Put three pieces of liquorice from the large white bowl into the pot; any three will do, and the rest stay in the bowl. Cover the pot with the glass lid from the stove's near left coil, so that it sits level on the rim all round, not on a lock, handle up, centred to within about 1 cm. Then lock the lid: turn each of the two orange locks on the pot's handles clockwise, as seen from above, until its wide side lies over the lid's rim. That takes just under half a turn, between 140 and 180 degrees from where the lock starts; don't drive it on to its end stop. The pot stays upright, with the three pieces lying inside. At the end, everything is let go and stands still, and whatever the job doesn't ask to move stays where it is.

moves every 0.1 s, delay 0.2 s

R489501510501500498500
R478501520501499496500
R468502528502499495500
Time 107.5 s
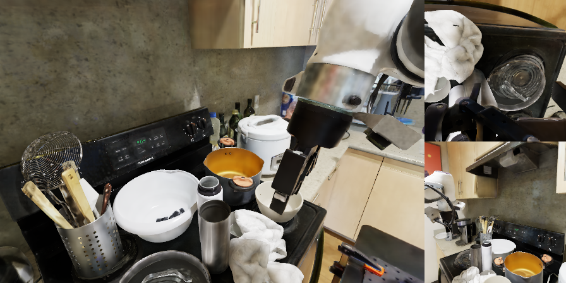C525 R526567324476597491442478421079e649483281

R462503536502498493500
R459504541502498492500
R458504542502498492500
R457504543503498492500
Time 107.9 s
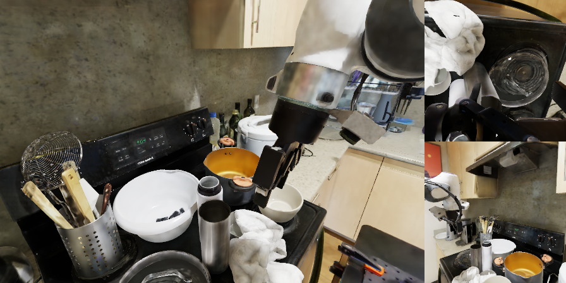C525 R517568331480598493442482421079e637477287

R457503543503498492500
R458503542503498493500
R458502541503498493500
R458502540503498492500
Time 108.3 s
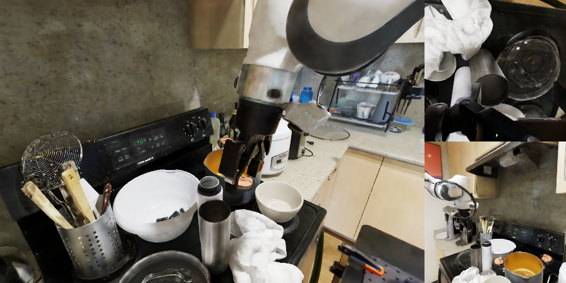C525 R508569341485599495442487420079e623472294

R460502538502498492500
R460502538502498492500
R461501538502499491500
R464501536502500492500
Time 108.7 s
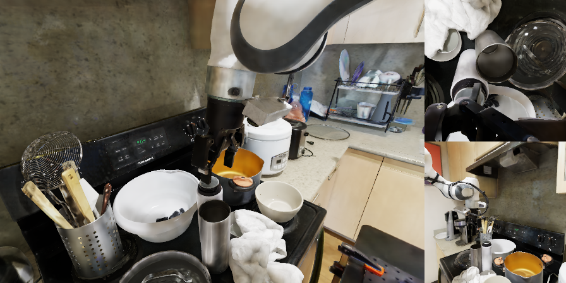C525 R496570351490599497443492418079e608471302

R472500528501500493500
R476499524501501494500
R480498521500501495500
R483497519501501496500
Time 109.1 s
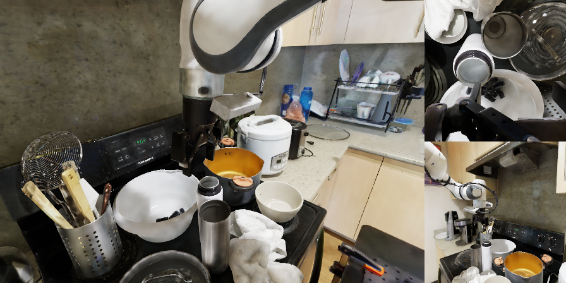C525 R486571359496600498444496417079e595473310

R485497517501501497500
R488497515501501497500
R491497513500501497500
R493497512500501497500
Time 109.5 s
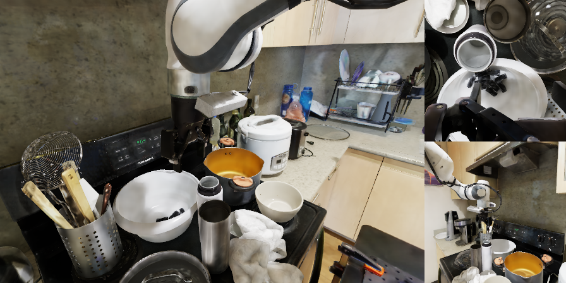C525 R482571363497600499445497417079e590475313

R494497511501501497500
R494498511501501497500
R495498510501501497500
R497498508500501497500
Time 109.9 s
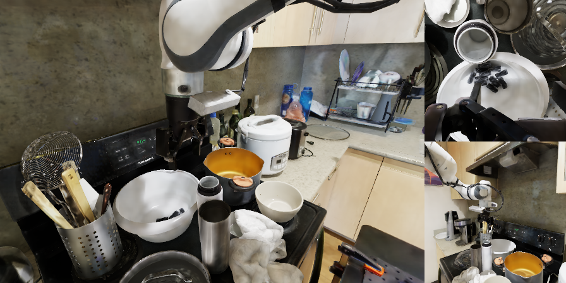C525 R479571365497600499445498417079e587476315

R500497507500502497500
R501497505
R502496505
R503496504
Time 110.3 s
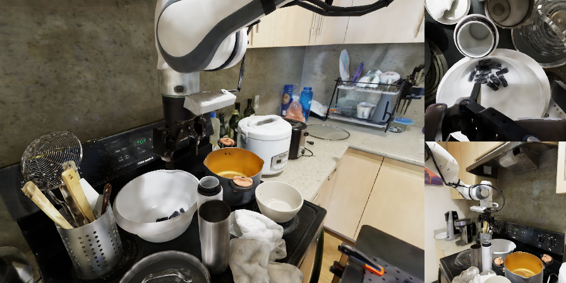C525 R478571366498600498444498417079e585476316

R503497504
R502497503
R501499502
hold
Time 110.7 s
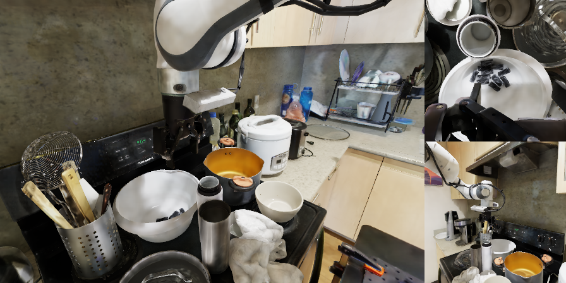C525 R478571367500600499443499418079e585477316

hold
hold
hold
hold
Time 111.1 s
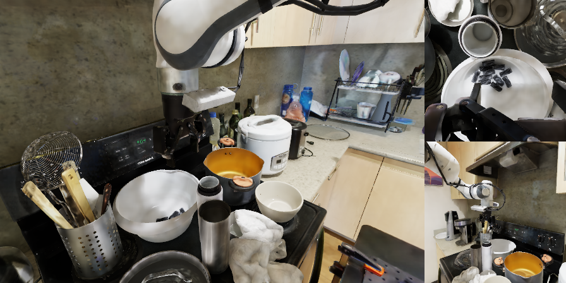C525 R478571367500600499443499418079e584477317

hold
R489508504500495501460
R478517508500492501460
R468524512499488502460
R461530516499486502462
R456533518499485503471
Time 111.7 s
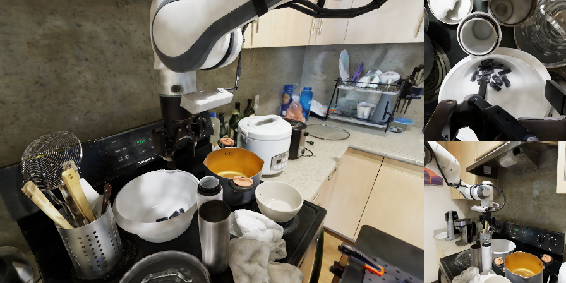C525 R474574368501600498448499415052e580480319

R455532519499484503481
R455532519499484503490
R455532518499484504500
R456531518499484504500
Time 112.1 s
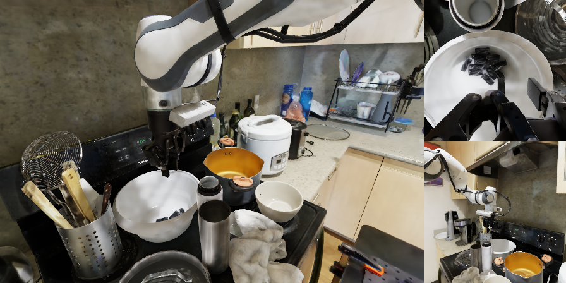C525 R465582372500600497458497410027e571485325

R458534516499484504500
R460537515500484504500
R462538514500484504500
R466542511500484504500
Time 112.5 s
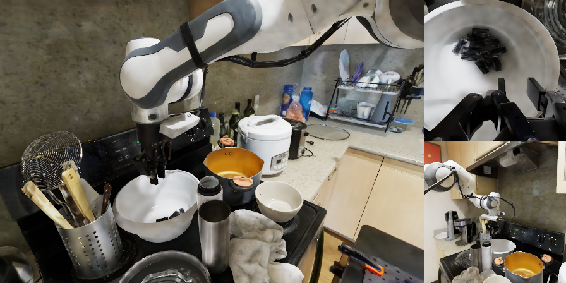C525 R455592375499600495470495405027e562494330

R469544509500484504500
R473545508500484504500
R477547506500487504500
R481547504500490504500
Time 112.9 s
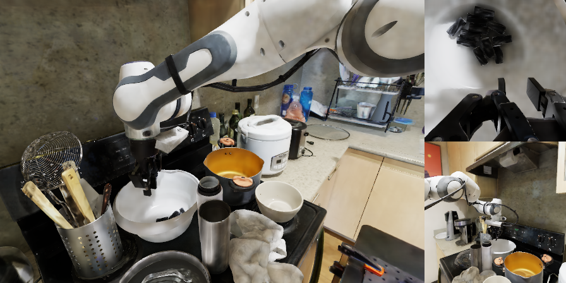C525 R448605378498600494482494402027e555503335

R485545502500492503500
R488533501501493503500
R490528501501495503500
R491522500501496503500
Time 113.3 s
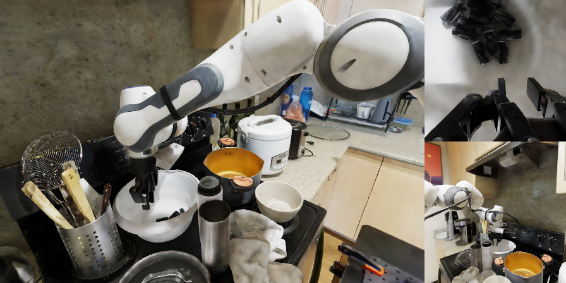C525 R445618378498600493488492401027e551511338

R492520500501496503500
R493518500502496502500
R493517500502496502500
R494514500502496502500
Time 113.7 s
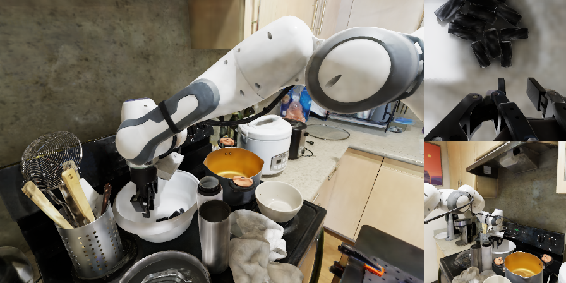C525 R445624378497600492489492401027e549515339

R493513499502496502500
R493512499502496502500
R493511499502497502500
R494511499502497502500
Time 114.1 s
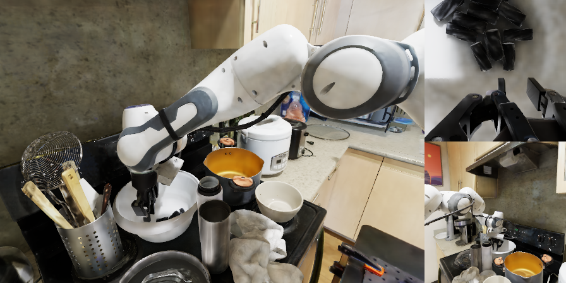C525 R444628378498600492489492401027e548517339

R494508499502497502500
R494505499502497502500
R494503499502496502500
R494502499502496502500
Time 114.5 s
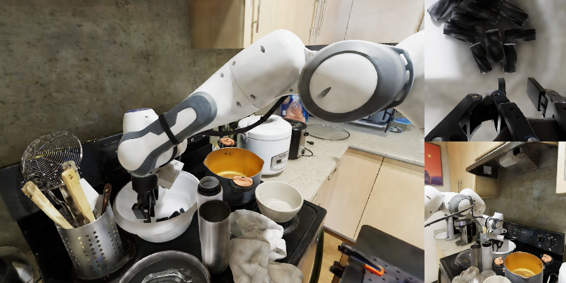C525 R444630378498600492489492401027e548518339

R494501499502496502500
R496502499501497502500
R498502500
hold
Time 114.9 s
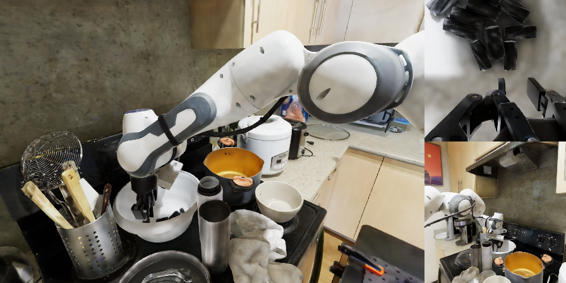C525 R443630378496600493491493401027e547518339

hold
hold
hold
R501499498
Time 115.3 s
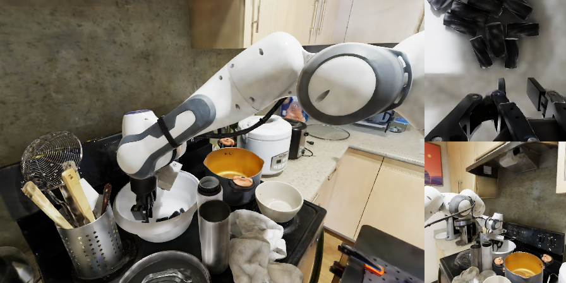C525 R443631378496600494493493400027e547518339

R500499498
R500499498
R501499498
hold
hold
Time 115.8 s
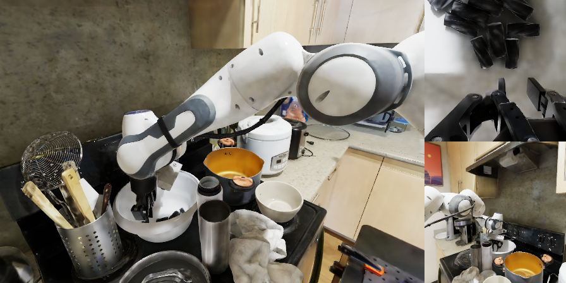C525 R443631378496600493493493401027e547518339

hold
hold
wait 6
R498506500501499500500
R496513500501497500500
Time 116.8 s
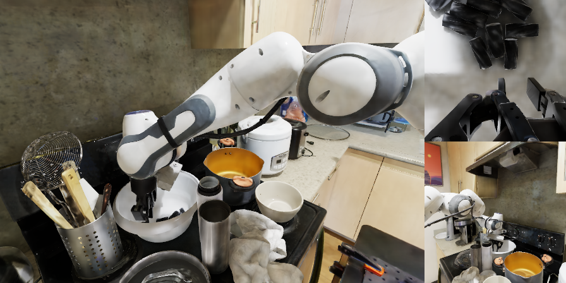C525 R443631378496600493493493401027e547518339

R496519500
R495523500
R495523501
R495520502
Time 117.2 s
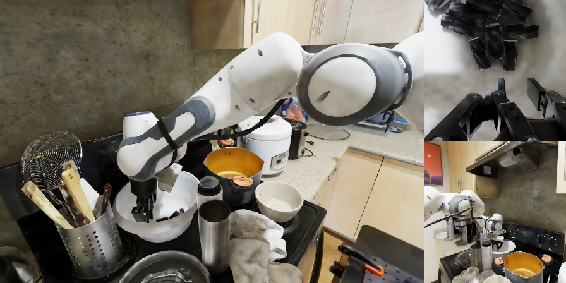C525 R443633377496600493495493400027e547519339

R495514503
R495510503
R498508503
R501508502
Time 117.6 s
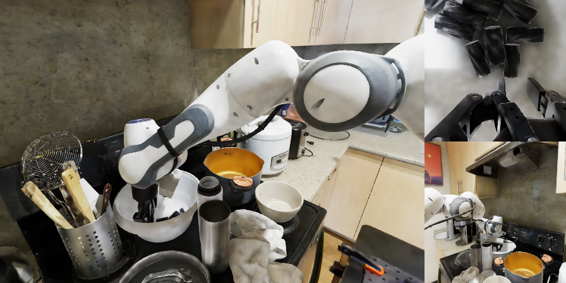C525 R443637377496600493495493400027e546521339

R504509502
R506509501
R507508501
R507506501
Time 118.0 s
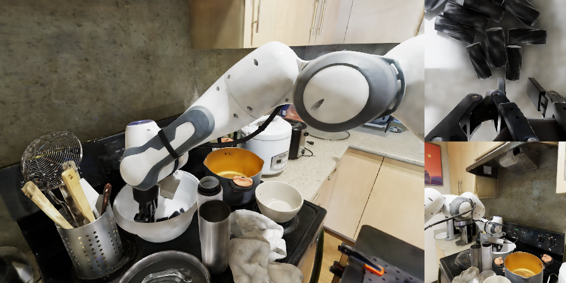C525 R444639377496600494495494400027e546521339

R506503501
R504500501
R502499501
R501499501
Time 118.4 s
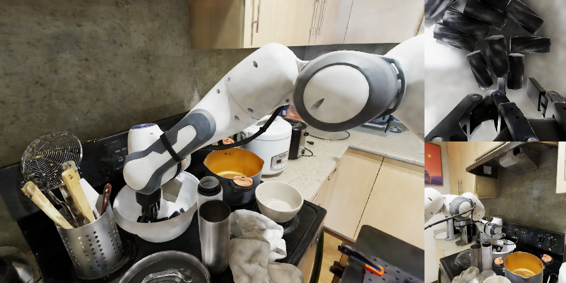C525 R445640377496600494495494400027e546520339

hold
hold
hold
hold
hold
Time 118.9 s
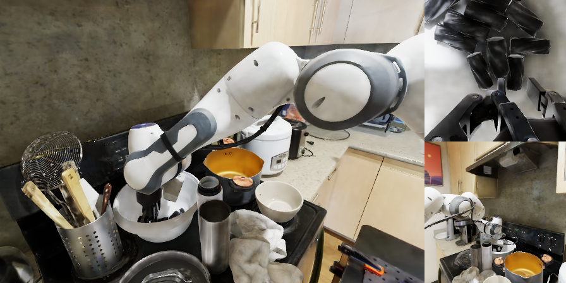C525 R446640377496600494495494400027e547520339

hold
hold
hold
hold
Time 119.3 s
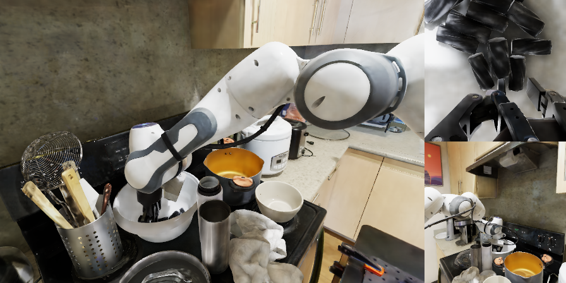C525 R446640377496600494495493400027e547520340

hold
hold
R501500501500501500472
R500500500500501500472
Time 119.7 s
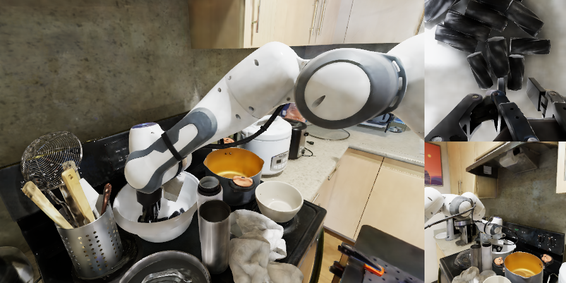C525 R446640377496600494495494400027e547520340

R500500500500501500476
R500500500500501500485
R500500500500501500489
R500500500500501500489
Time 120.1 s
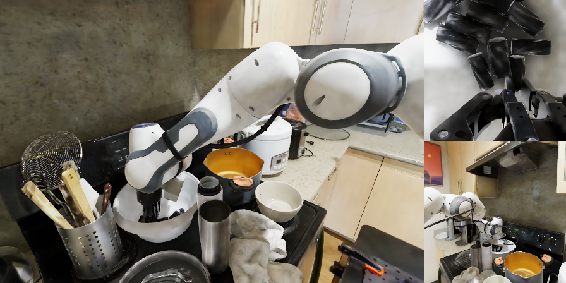C525 R446640377496600494495494400010e547520340

R500500500500501500489
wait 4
R501479501
R502457502
R503437502
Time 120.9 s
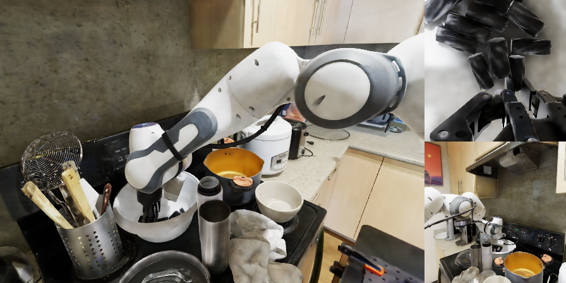C525 R445638378495600494494494400010e548518339

R507425501
R510421500
R512423499
R519429504499499497490
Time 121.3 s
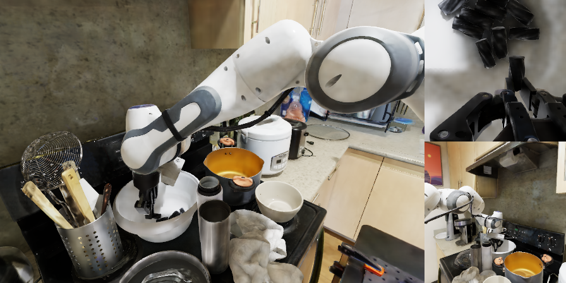C525 R445618380494600496494495400010e552510338

R525434509499500497490
R532450516
R537464522
R538477523499498498490
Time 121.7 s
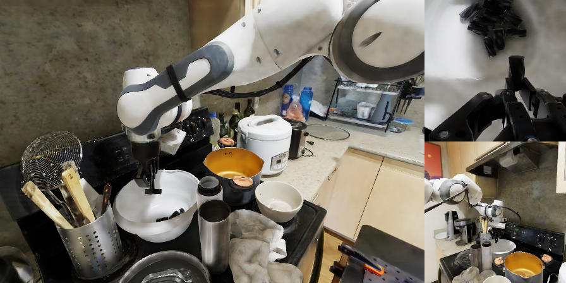C525 R450599384495600497493497400010e558501336

R540488524499497498490
R540494524499497498490
R540496524499497498490
R539496525499497499490
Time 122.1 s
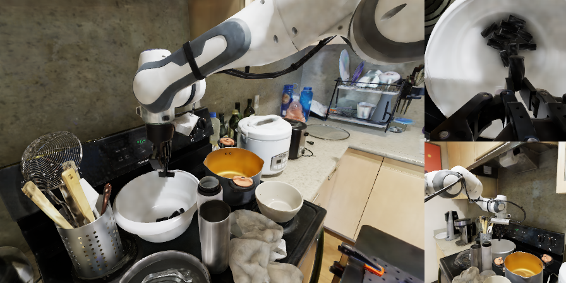C525 R460595392497600498492498400010e563497337

R539496526499497499490
R537496525499497500490
R537496526499497500490
R536496526499497500490
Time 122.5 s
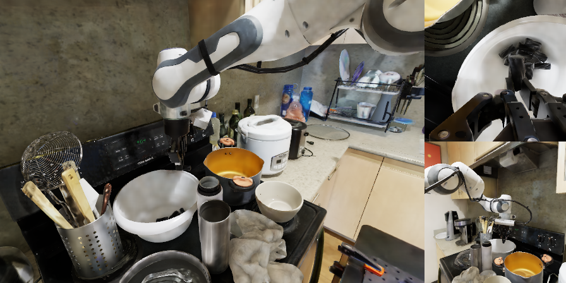C525 R472595401499600498492498400010e568494338

R534496526499497501490
R534496527500497501490
R534496528500497501490
R532496527500497501490
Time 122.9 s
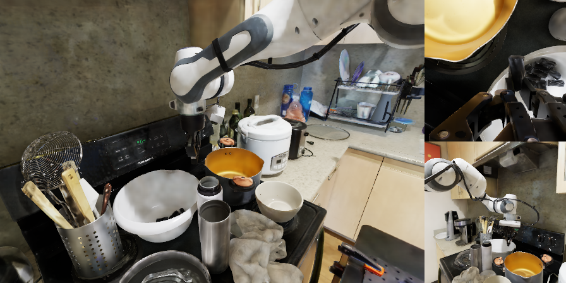C525 R485595411501600499492499400010e572492340

R532499527500497501490
R532502528500497501490
R531504528500496502490
R528513526500496502490
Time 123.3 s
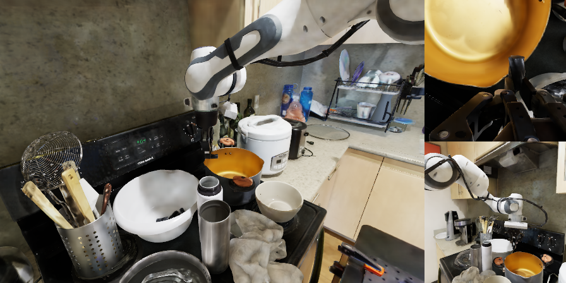C525 R494595419502600499492500400010e575491341

R525521524500497502490
R521527520499497502490
R512536515499497502490
R505543512499497502490
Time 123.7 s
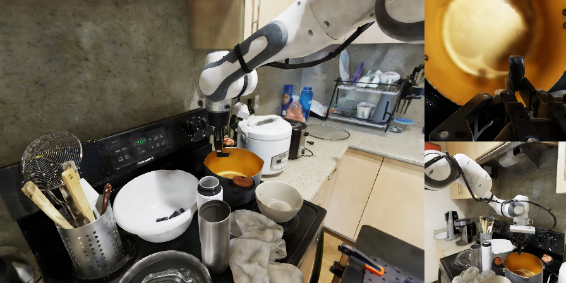C525 R505601427502600500492500400010e577492344

R499546509499497502490
R496549507499497502490
R494549506499497502490
R493546506499497502490
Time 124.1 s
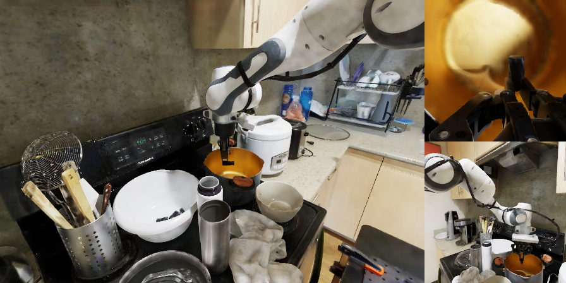C525 R508613428502600500492500400010e576494347

R493534506499498502490
R493528507499498502490
R493523507500498502490
R493520508500498502490
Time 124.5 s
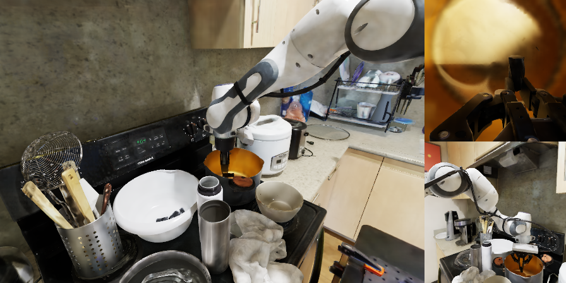C525 R508625428502600499493499400010e573499350

R493519507500498502490
R494517507500498502490
R494515507500498502490
R494514507499498502490
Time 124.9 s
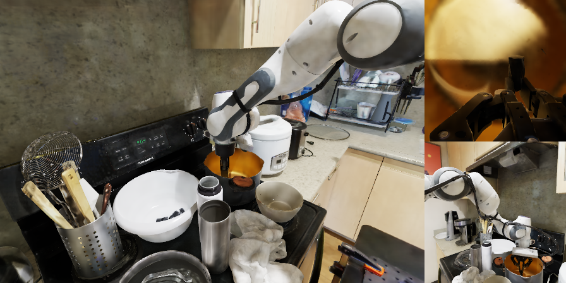C525 R508630428502600500493500400010e572501352

R494513507499498502490
R494512507499498502490
R493511507500497502490
R493509508500497502490
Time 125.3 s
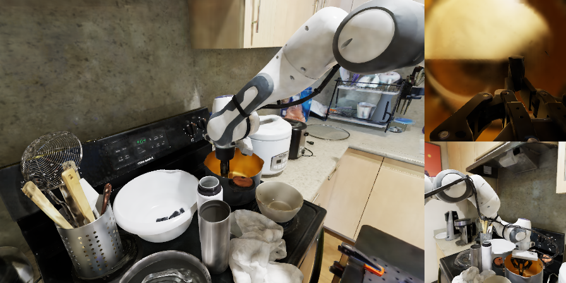C525 R508634428502600499492500400010e572503353

R493506508500497502490
R493504507
R494503507
R494502507
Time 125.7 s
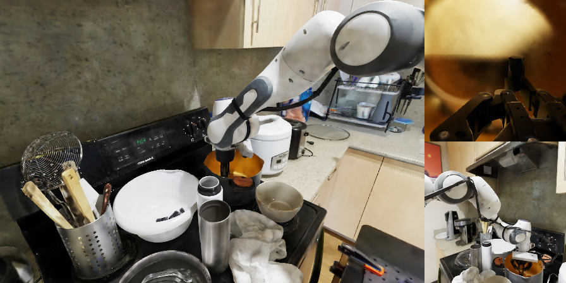C525 R508635428502600500493500400010e571504353

R494502507
R494502507
R495502506
R496502504
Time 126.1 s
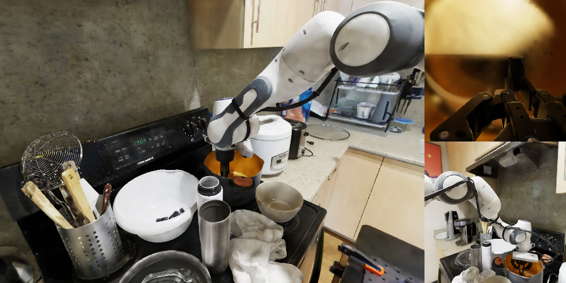C525 R507635429500600500494500400010e571504354

R497501501
hold
hold
R501499498
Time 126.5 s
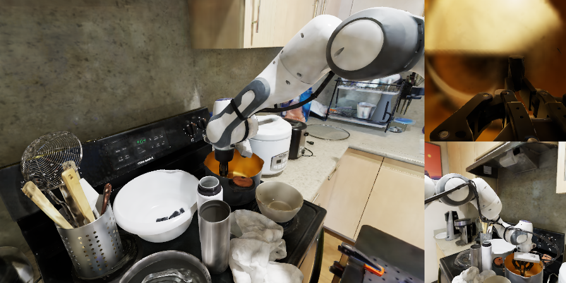C525 R506636430499600500495500400010e571505354

R501499498
R502499498
R502499498
R502499498
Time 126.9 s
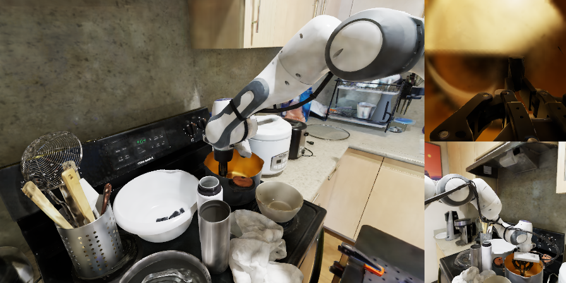C525 R506636430500600500495500400010e570506354

R502499499
R501499499
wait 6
R500498499500501500518
R500498499500501500518
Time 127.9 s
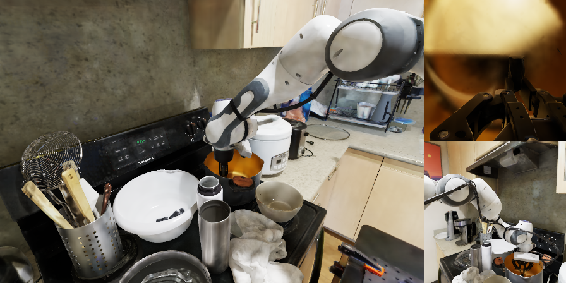C525 R506636430500600499495499400010e570506354

R500499499500501500517
R500499499500501500508
hold
hold
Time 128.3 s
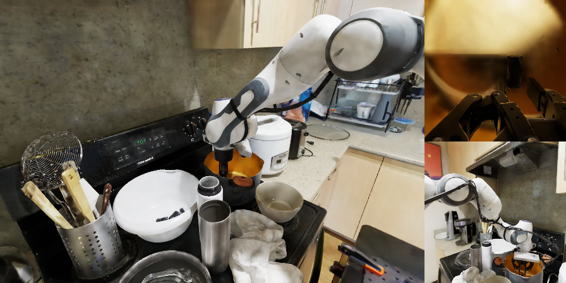C525 R506635430500600499495499400028e570505354

hold
hold
hold
hold
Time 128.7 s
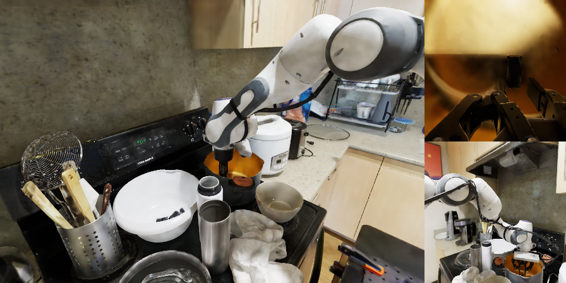C525 R506635430500600499494499400027e571504353

hold
R500479499
R499457498
R498437497
R497425497
R494422494
R492425492
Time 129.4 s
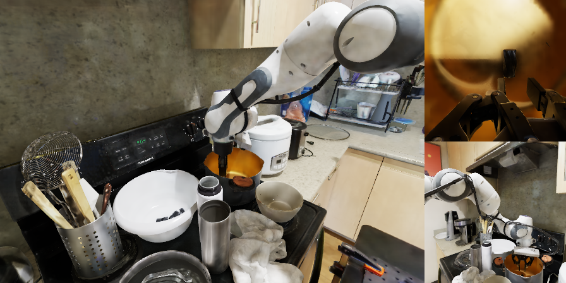C525 R505619429500600499494499400027e573499349

R481435485500498500500
R470444480500495500500
R462463476500494500500
R458479475500493500500
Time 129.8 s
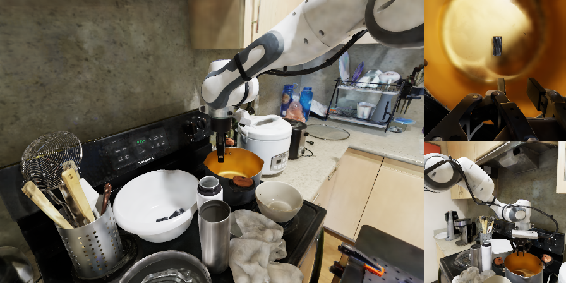C525 R501600425500600499496499400027e576492343

R460491477500494499500
R461499479501494499506
R460502482501494499506
R460504484501494499500
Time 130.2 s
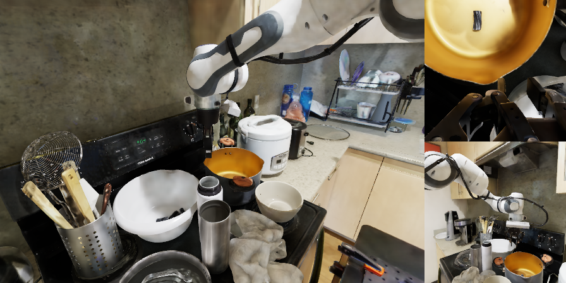C525 R490593414499600498502498400029e574490339

R459505485501493499500
R458506486502493499500
R457506486502493499500
R456506486502493499500
